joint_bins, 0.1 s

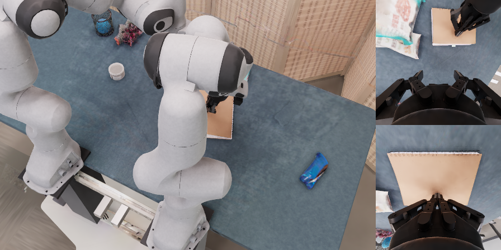R joints 20 10 -9 -148 40 148 -1, 401 -146 51, -11 29 -95, -94 -35 0, 1. L joints 4 8 -30 -130 -3 132 1, 448 18 156, -13 -5 -99, -93 -34 14, 85. Camera -355 -447 1271, 46 23 -86, 45 -89 0

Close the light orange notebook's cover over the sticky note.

128 128 128 128 128 128 128 0 128 127 128 128 128 128 128 254
